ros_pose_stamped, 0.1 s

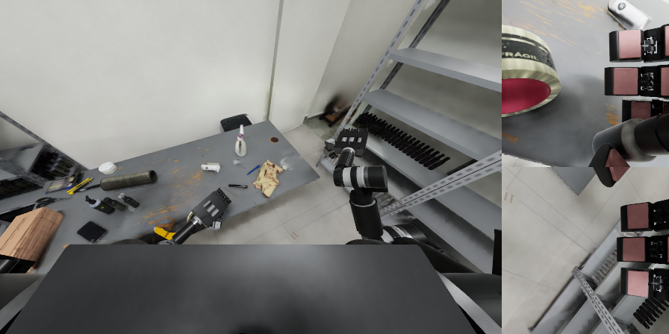R 626 -487 322, 76 15 -63, 16 -99 -4, 40, tips -23 92 160, -33 131 159, -39 153 137, -35 171 109. L 410 168 88, 5 -66 -75, -99 -10 2, 23, tips -21 -99 158, -28 -138 154, -41 -137 114, -39 -157 89. Base. Camera 113 -3 867, 61 -1 -79, 0 -100 1
right_pose: {position: {x: 0.6256, y: -0.4873, z: 0.3223}, orientation: {x: -0.900, y: -0.065, z: -0.427, w: 0.055}}
right_gripper: {position: 0.0396}
right_thumb: {thumb_x: -0.0228, thumb_y: 0.0925, thumb_z: 0.1602}
right_index: {index_x: -0.0325, index_y: 0.1310, index_z: 0.1594}
right_middle: {middle_x: -0.0394, middle_y: 0.1533, middle_z: 0.1366}
right_ring: {ring_x: -0.0351, ring_y: 0.1708, ring_z: 0.1089}
left_pose: {position: {x: 0.4102, y: 0.1677, z: 0.0878}, orientation: {x: 0.697, y: -0.625, z: 0.253, w: 0.245}}
left_gripper: {position: 0.0233}
left_thumb: {thumb_x: -0.0210, thumb_y: -0.0986, thumb_z: 0.1576}
left_index: {index_x: -0.0280, index_y: -0.1380, index_z: 0.1542}
left_middle: {middle_x: -0.0405, middle_y: -0.1374, middle_z: 0.1142}
left_ring: {ring_x: -0.0391, ring_y: -0.1568, ring_z: 0.0892}
base: {forward: 0.0000, left: 0.0000, turn_left: 0.000}

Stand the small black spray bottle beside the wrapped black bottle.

right_pose: {position: {x: 0.6258, y: -0.4871, z: 0.3223}, orientation: {x: -0.900, y: -0.065, z: -0.427, w: 0.054}}
right_gripper: {position: 0.0387}
right_thumb: {thumb_x: -0.0230, thumb_y: 0.0927, thumb_z: 0.1595}
right_index: {index_x: -0.0328, index_y: 0.1304, index_z: 0.1588}
right_middle: {middle_x: -0.0396, middle_y: 0.1529, middle_z: 0.1363}
right_ring: {ring_x: -0.0353, ring_y: 0.1703, ring_z: 0.1085}
left_pose: {position: {x: 0.4197, y: 0.1952, z: 0.1203}, orientation: {x: 0.699, y: -0.622, z: 0.253, w: 0.247}}
left_gripper: {position: 0.0220}
left_thumb: {thumb_x: -0.0209, thumb_y: -0.0985, thumb_z: 0.1580}
left_index: {index_x: -0.0283, index_y: -0.1384, index_z: 0.1546}
left_middle: {middle_x: -0.0402, middle_y: -0.1381, middle_z: 0.1148}
left_ring: {ring_x: -0.0391, ring_y: -0.1564, ring_z: 0.0889}
base: {forward: 0.0000, left: 0.0000, turn_left: 0.001}
